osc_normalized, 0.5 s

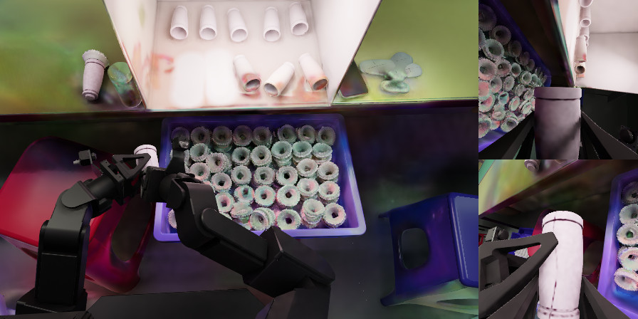R 397 -16 50, 52 60 -60, 14 -76 -64, 43. L 434 2 43, 66 -70 -28, 18 -22 96, 47. Camera 107 -176 750, 42 -5 -91, -5 -100 3

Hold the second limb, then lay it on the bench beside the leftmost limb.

[0.000, 0.000, -0.001, -0.001, 0.002, 0.001, 1.00, -0.002, 0.003, 0.003, 0.002, -0.004, 0.002, 0.98]
